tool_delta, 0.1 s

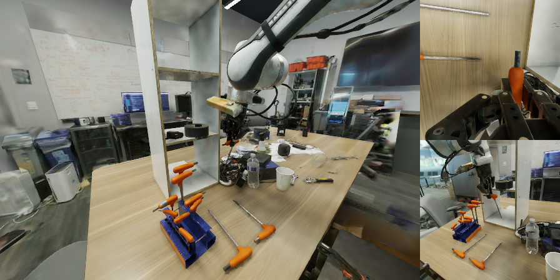R 83 177 558, -11 98 17, -59 -20 78, 18. Camera 501, 0 28 96, 100 1 0

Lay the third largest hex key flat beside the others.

R454497551490501501482
